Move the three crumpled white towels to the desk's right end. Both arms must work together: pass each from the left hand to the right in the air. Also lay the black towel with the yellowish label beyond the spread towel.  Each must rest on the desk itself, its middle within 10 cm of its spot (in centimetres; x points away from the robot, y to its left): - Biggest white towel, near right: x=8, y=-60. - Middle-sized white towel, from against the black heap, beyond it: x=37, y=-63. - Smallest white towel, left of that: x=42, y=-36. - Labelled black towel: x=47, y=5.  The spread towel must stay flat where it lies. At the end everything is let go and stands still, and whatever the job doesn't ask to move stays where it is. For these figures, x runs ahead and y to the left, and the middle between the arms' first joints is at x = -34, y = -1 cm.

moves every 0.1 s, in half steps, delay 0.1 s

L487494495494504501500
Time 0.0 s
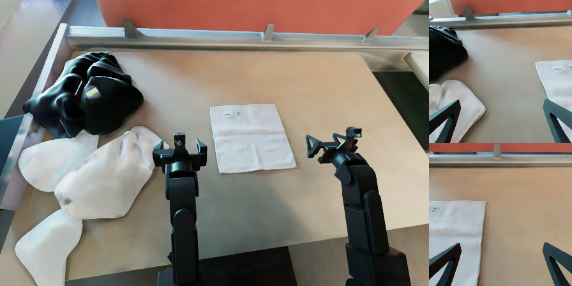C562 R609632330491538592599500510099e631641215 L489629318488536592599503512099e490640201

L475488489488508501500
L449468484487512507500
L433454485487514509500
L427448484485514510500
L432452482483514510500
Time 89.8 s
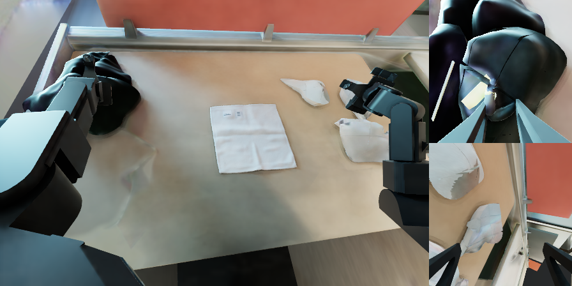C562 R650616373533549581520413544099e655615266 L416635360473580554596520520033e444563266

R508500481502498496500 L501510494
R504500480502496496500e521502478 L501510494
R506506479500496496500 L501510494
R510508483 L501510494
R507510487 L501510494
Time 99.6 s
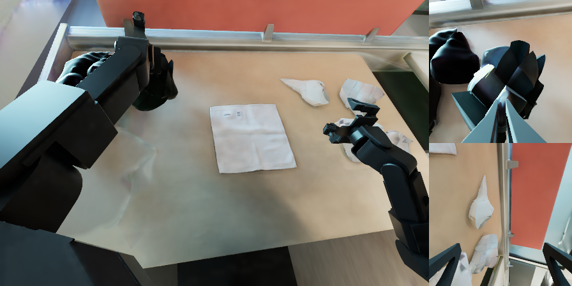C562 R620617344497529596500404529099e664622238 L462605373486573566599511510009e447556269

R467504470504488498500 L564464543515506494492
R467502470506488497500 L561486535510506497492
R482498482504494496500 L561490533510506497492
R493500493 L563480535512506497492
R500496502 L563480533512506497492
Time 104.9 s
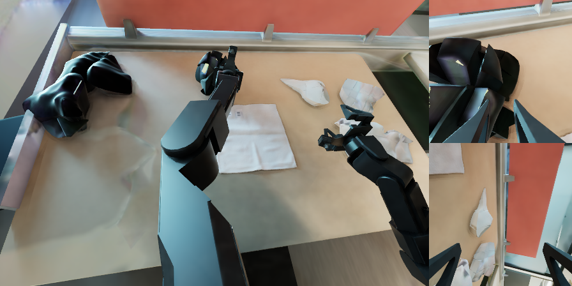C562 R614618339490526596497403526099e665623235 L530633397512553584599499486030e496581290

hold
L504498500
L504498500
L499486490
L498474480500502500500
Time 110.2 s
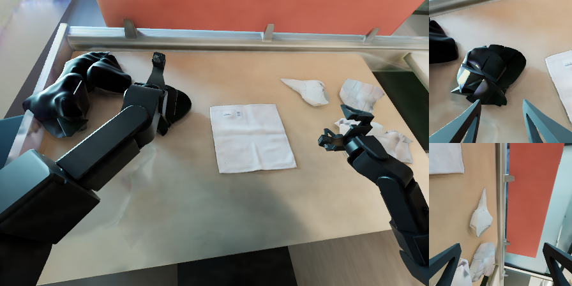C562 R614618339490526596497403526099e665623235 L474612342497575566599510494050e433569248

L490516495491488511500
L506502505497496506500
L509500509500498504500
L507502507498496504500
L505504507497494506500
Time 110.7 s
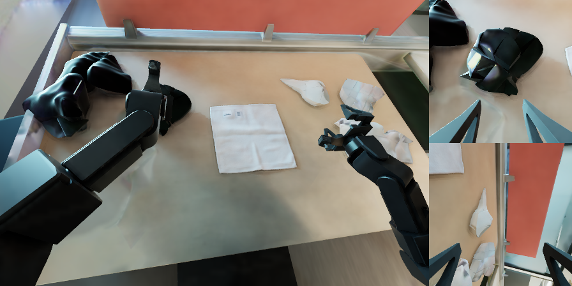C562 R614618339490526596497403526099e665623235 L469617338486579559599515502050e433569249

L507500509497496506500
L507500509498498504500
L503500510498496504500
L499502510497494506500
L504498515
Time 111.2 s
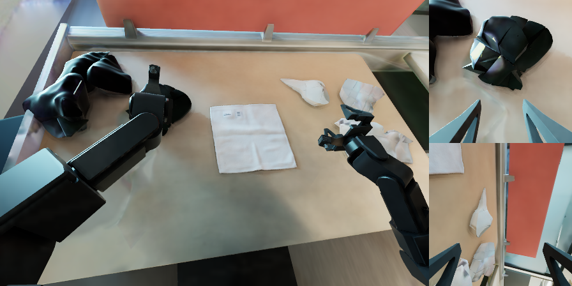C562 R614618339490526596497403526099e665623235 L467620337480581554598519507050e434569250

L510492515
L508490515
L508490515
L508490515
L508490515
L507492513
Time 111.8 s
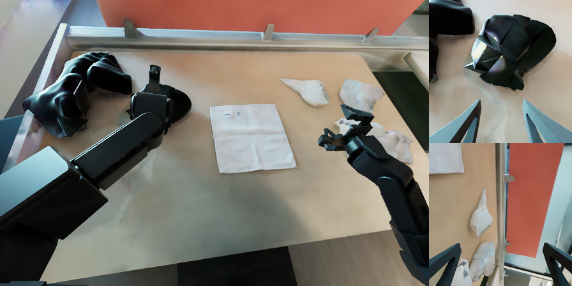C562 R614618339490526596497403526099e665623235 L468619338479581555598520507050e435569251

L503498506
hold
hold
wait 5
L495508511
L490516521500500504500
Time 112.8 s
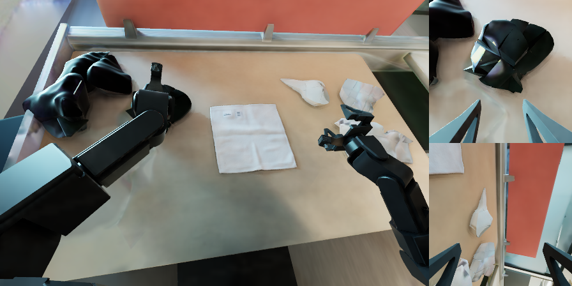C562 R614618339490526596497403526099e665623235 L469619339479581555598521507050e436569253

L480528532499500506489
L478534540499502506489
L471538541497498506487
L470538537497496508493
L479528526499498506500
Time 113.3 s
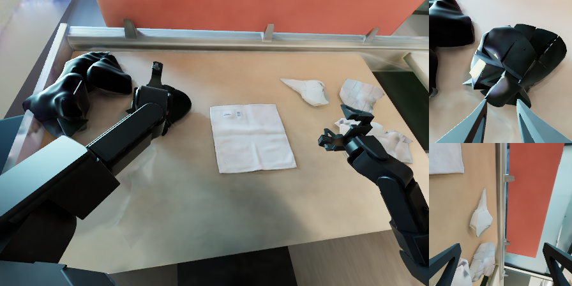C562 R614618339490526596497403526099e665623235 L464627349476580555596526505031e439571257

L484526516
L489526511
L491534505
L498526500
L497528494
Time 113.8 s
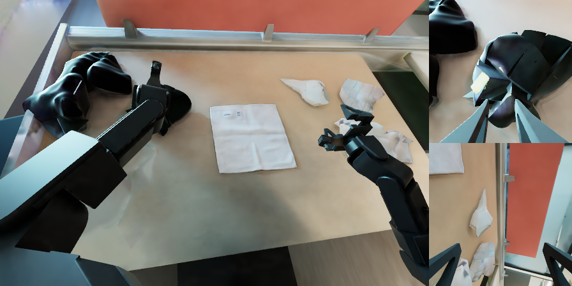C562 R614618339490526596497403526099e665623235 L462629353474578557596528506031e442572260

L499532492
L501536492
L501536494
L499534494
L499534492
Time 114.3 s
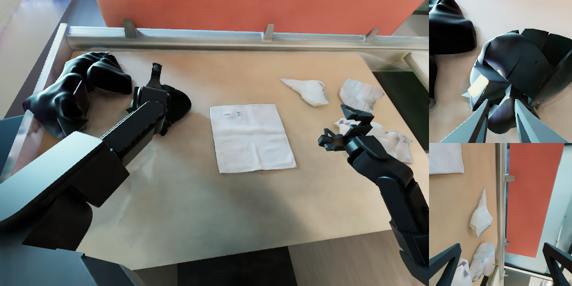C562 R614618339490526596497403526099e665623235 L462632354474578557596528506031e443574261

L501528490496500498469
L503524488496500498469
L501520488496498498484
L501520488496500498492
L503520488496500498492
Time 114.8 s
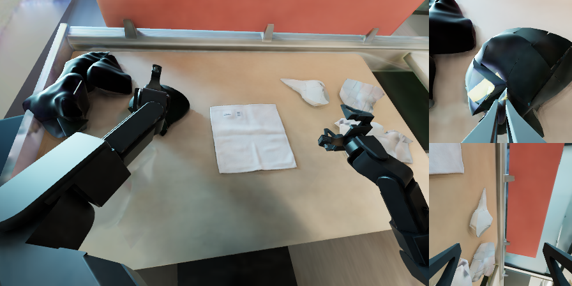C562 R614618339490526596497403526099e665623235 L461633355474578557596528506009e443574261

L501520488496500498492
L501516490
L501512492
L499510492
L499510494
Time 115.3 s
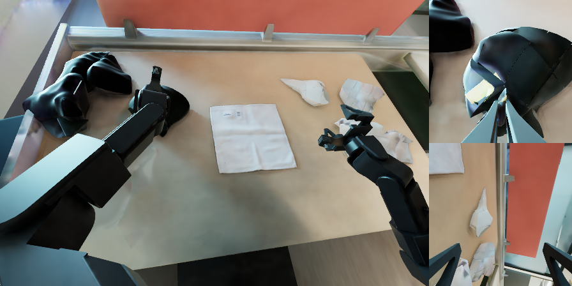C562 R614618339490526596497403526099e665623235 L462635354475578557596527506009e443575261

L499508494
L499508494
L499508494
L500506496
L500506496
L500506496
L500506496
L500506496
L498506496
L500506496
L500506496
L500506496
L500506496
L502488498
L502470500
L508444505
L507418513506502501492
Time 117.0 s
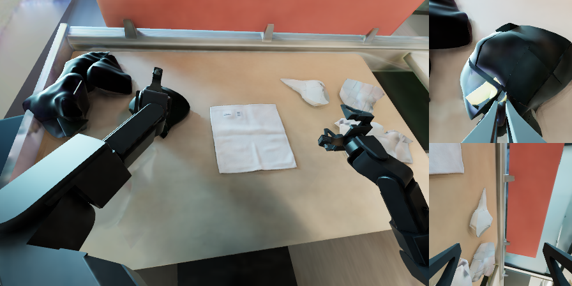C562 R614618339490526596497403526100e665623235 L463634352475581553596526505009e443574261

L504398521510502499492
L503380530514500500492
L510380539514500500492
L521386545516502498492
L536394554519504494492e514480522
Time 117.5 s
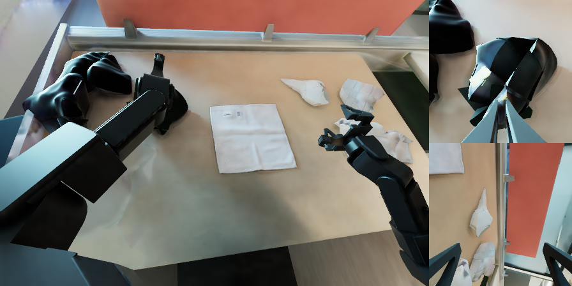C562 R614618339490526596497403526100e665623235 L465620354476581553597526504009e443569263

L552404560519506492492e523488529
L565418565519506492492
L559428565517504494492
L553428568519502494492
L553428570519502494492
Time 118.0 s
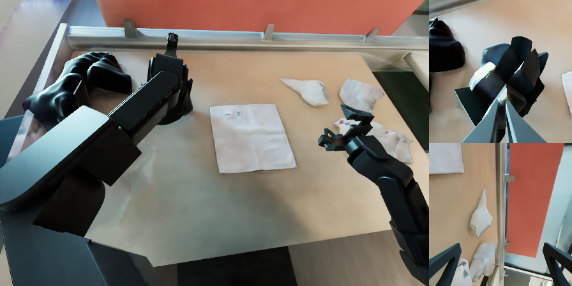C562 R614618339490526596497403526100e665623235 L479612364484579560598519501009e449569269

L555436568517502494492
L555438568517500494492
L555442566517502492492
L557444567517502492492
L553448566517500492492
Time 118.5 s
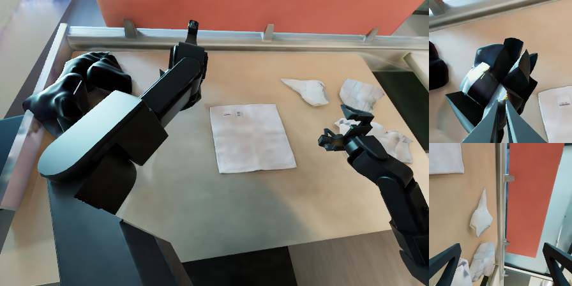C562 R614618339490526596497403526100e665623235 L494610375491576565599513498009e460570278

L555452568517502492492e556498536
L555452566517502494492e558498537
L551460564515500492492
L552470560513500493492
L550470560513498493492
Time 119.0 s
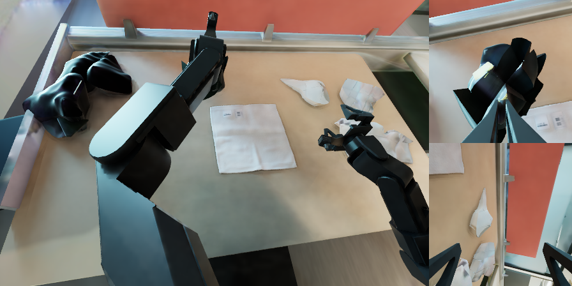C562 R614618339490526596497403526100e665623235 L509610387498571571600507495009e473572286

L550474560515500492492
L550476558515502492492
L539492549513498493492
L532508542511496495492
L521526526506498497492
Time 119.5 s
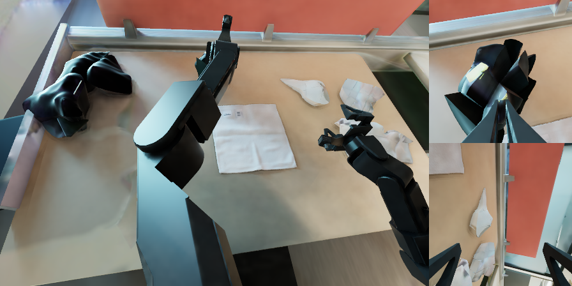C562 R614618339490526596497403526100e665623235 L521615397504565576600502493009e487574290

L510538515
L499546508
L499538506
L501522506
L502514502e512514499
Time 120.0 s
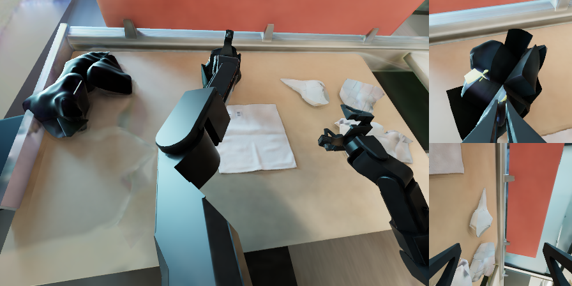C562 R614618339490526596497403526100e665623235 L524626398505564577600501493009e494578291

L500514502e510514497
L505502507504498496492
L509490511506500499492
L509492511
L505496509
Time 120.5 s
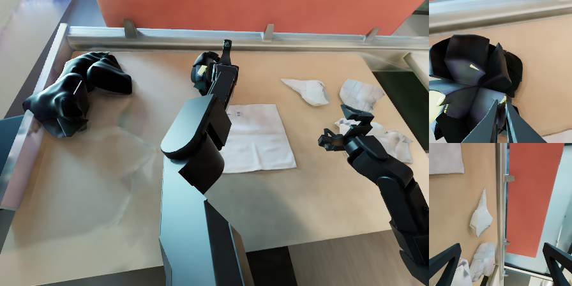C562 R614618339490526596497403526100e665623235 L524633397505564577600501492009e496581290

L501500506
L499502506
L500506504
L500504504
hold
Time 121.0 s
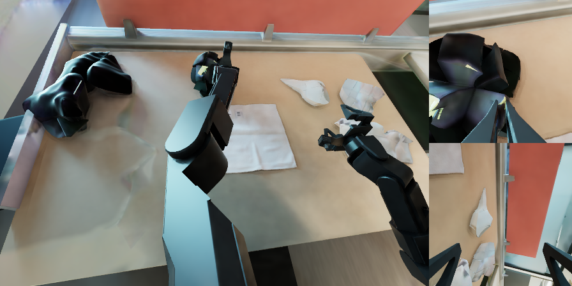C562 R614618339490526596497403526100e665623235 L524634398505563577600501492009e498581291

L500498504
L500496504
L500494504
L500494504
L498494502
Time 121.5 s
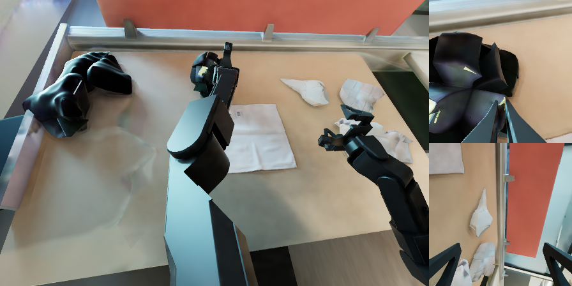C562 R614618339490526596497403526100e665623235 L525635398505563577600500493009e498581291

L498494502
L500492504
L500492504
L500492502
L498492504
L500492504
L500492504
L498494502
L498496502
L503486506
L509476509
L515468510500500498517
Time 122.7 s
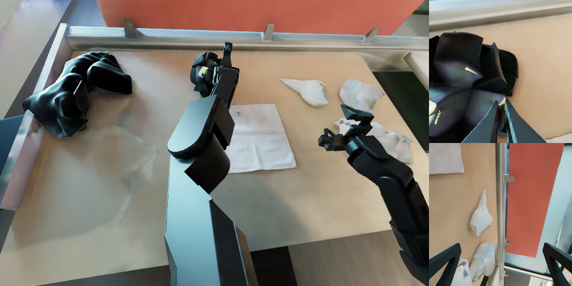C562 R614618339490526596497403526100e665623235 L525634398505564577600501493009e499581291

L521460512502500498517
L519456510504500498514
L523450509
L526442503504504498500
L520432502506504499500
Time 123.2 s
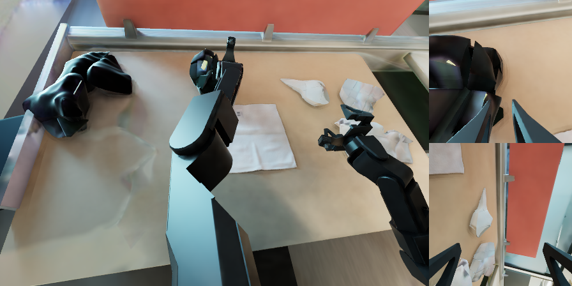C562 R614618339490526596497403526100e665623235 L528630397504566575600500495024e498579291

L510422499508504499500
L494420495508502501500
L494442499508502501500
L502462504508504501500
L504476504
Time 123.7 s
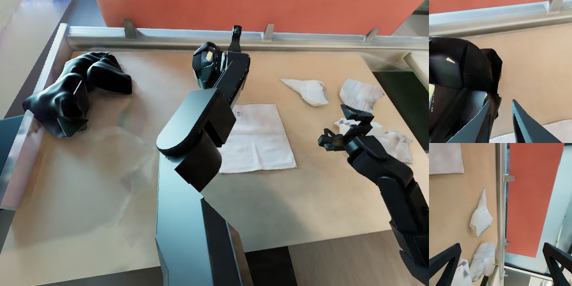C562 R614618339490526596497403526100e665623235 L529620396505565576600500494024e494578291

L500480504
L500482504
L497482506
L495484506
L493488505
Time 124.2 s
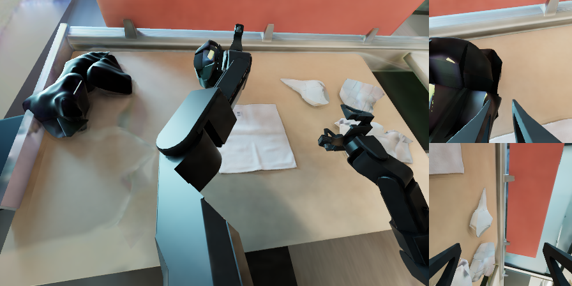C562 R614618339490526596497403526100e665623235 L530618396505564577600500493024e494578291

L496494502
hold
hold
hold
hold
